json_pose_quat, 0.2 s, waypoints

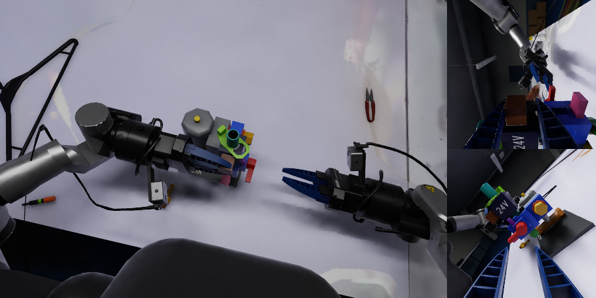R 345 -115 125, 8 100 4, 70 -3 -71, 39. L 319 21 187, -7 -100 0, 1 -1 -100, 42. Camera 127 -17 776, 36 8 -93, 22 -98 0
{"right": {"position": [0.345, -0.115, 0.125], "rotation": [0.656, -0.652, -0.237, -0.298], "gripper": 0.039}, "left": {"position": [0.319, 0.021, 0.187], "rotation": [0.020, -0.026, -0.705, 0.709], "gripper": 0.042}}

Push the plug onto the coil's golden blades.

{"right": {"gripper": 0.040}, "left": {"position": [0.320, 0.021, 0.187], "rotation": [0.017, -0.023, -0.708, 0.706], "gripper": 0.060}}
